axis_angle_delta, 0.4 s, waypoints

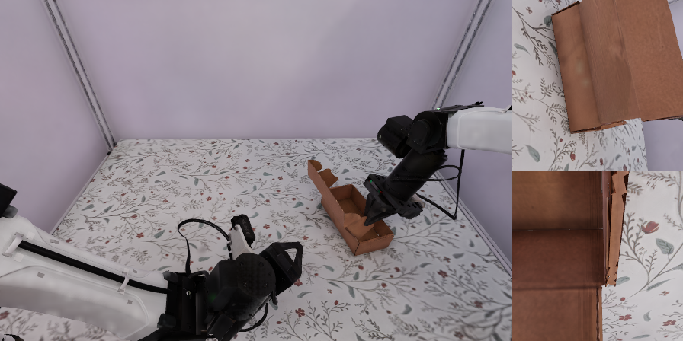R 291 -220 115, -11 41 -91, -96 -27 -1, 1. L 195 -45 139, 75 -59 -30, -4 -49 87, 39. Camera -91 8 578, 77 2 -64, 2 -100 -2

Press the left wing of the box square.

right position: 0.1 0.0 0.1; rotation: 0.85 -0.49 0.18 0.2; gripper: 2.6
left position: 0.0 0.0 0.0; rotation: 0.24 0.46 -0.85 0.1; gripper: 3.8
